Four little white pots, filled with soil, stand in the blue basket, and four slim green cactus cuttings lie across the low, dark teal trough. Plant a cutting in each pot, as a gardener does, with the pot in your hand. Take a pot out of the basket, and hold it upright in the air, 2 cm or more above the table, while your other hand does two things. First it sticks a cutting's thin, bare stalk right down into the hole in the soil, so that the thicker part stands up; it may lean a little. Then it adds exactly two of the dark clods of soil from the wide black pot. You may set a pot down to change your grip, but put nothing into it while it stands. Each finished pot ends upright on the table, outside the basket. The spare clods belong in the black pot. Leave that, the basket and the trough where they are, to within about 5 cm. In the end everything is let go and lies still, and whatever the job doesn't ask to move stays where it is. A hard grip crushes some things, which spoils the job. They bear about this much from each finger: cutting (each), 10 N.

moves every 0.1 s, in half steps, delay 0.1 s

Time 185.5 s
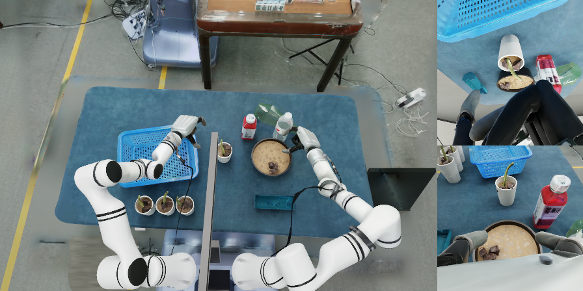C568 R561778362424564508511500599062e604701267 L475774368562578490519497598086e420681300

hold
hold
hold
hold
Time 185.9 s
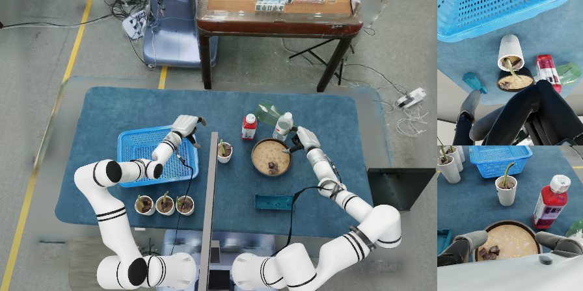C568 R561778362424564508511500599063e604701267 L475774368562578490519497598086e420681300

hold
hold
hold
hold
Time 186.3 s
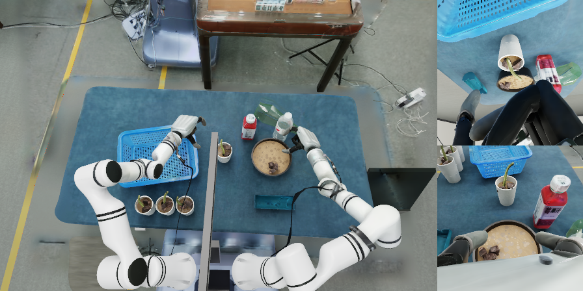C568 R561778362424564508511500599063e604701267 L475774368562578490519497598086e420681300

hold
hold
hold
hold
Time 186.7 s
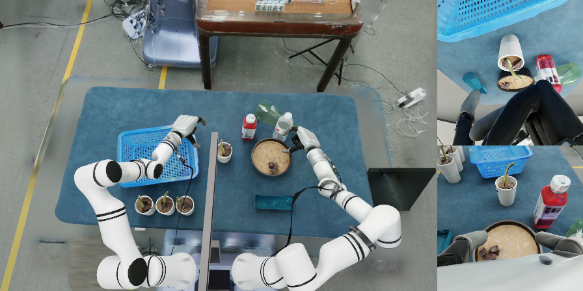C568 R561778362424564508511500599063e604701267 L475774368562578490519497598086e420681300

done
